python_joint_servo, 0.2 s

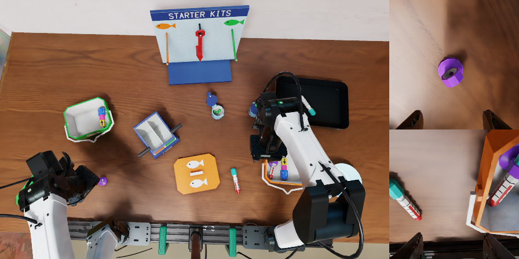R joints 11 106 78 -83 -2 11, 245 -203 108, -37 -1 -93, -4 -100 3, 39. L joints 34 65 40 -60 6 -18, 160 342 97, 14 -1 -99, 78 -62 12, 42. Camera 145 6 874, 25 1 -97, 3 -100 0
right.servo_j([0.189, 1.858, 1.359, -1.442, -0.043, 0.195])
right.gripper.move(0.039)
left.servo_j([0.598, 1.134, 0.702, -1.049, 0.109, -0.316])
left.gripper.move(0.042)

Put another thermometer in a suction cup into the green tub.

right.servo_j([0.306, 1.948, 1.449, -1.490, -0.064, 0.194])
left.servo_j([0.525, 0.992, 0.612, -1.020, 0.029, -0.254])
left.gripper.move(0.043)
